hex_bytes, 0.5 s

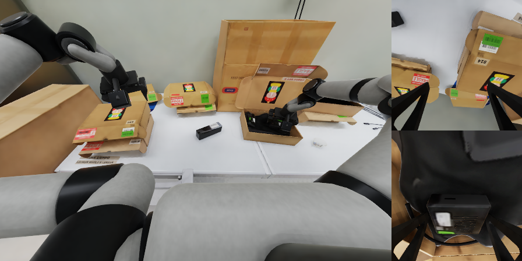R 483 442 486, 10 97 21, -92 1 39, 89. L -234 217 366, -1 96 27, -94 8 -34, 89. Base. Camera 488, 0 72 70, 100 0 0

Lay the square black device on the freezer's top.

7F97F781880C7F47F701C800800800800800800029800800800
